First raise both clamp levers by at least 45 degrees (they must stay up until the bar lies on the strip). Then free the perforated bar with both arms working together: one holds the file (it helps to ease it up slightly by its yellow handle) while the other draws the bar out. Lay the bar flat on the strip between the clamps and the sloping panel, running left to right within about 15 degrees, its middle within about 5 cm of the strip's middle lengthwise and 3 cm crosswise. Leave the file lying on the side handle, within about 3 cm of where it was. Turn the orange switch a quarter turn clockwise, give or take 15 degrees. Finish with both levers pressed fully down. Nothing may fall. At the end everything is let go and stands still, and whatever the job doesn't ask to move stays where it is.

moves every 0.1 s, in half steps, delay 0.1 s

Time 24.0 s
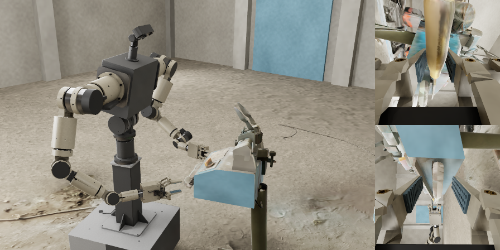C519 R491712647591505541497600495044e363676620 L532710723564491424506402517026e443681821

R546506528494500500500
R549500525
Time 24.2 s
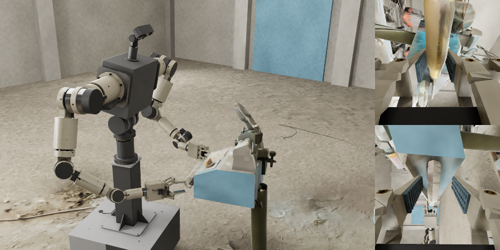C519 R496713650591508541496599491044e366677621 L532710723564491424506402517026e443681821

R543500518
R533500515
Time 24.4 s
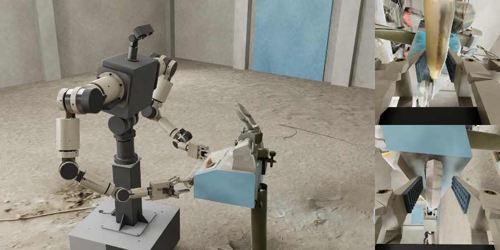C519 R501713652591507541496599490044e370679623 L532710723564491424506402517026e443681821

R515502505
R502504495
